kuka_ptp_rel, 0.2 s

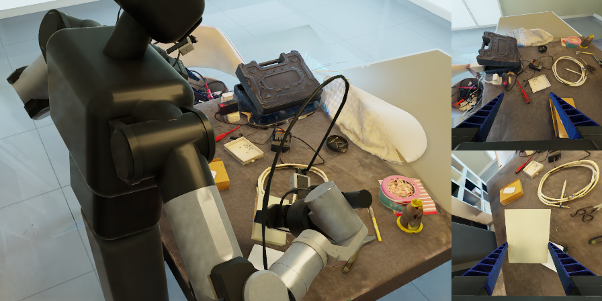R joints -4 -54 5 -112 -94 77 -128, 261 -175 137, 4 74 -67, 82 -41 -40, 82. L joints 24 35 26 -142 55 60 97, 344 321 229, 79 -20 -58, -26 -97 -1, 103. Camera -250 -803 1019, 40 66 -63, 86 -52 0

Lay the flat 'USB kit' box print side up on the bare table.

R: PTP_REL {A1 -0.40, A2 1.07, A3 -2.38, A4 3.16, A5 -6.90, A6 1.70, A7 1.32}
R: GRIP(41.3)
